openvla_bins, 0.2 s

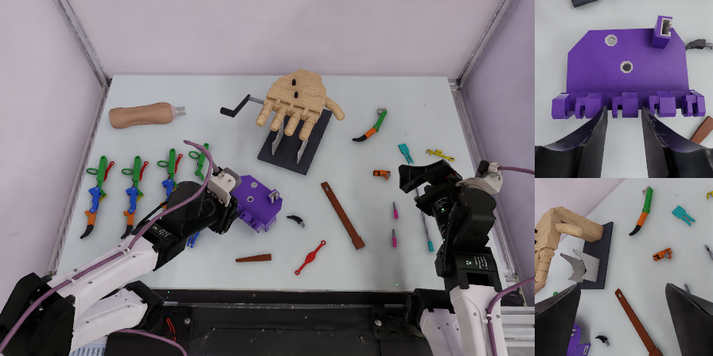R 329 2 859, 3 -70 71, 76 48 44, 86. L -88 72 960, 57 -31 76, 75 56 -34, 33. Camera 958, -1 -51 -86

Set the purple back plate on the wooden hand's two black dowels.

128 128 128 128 128 128 255 129 128 130 128 128 128 96
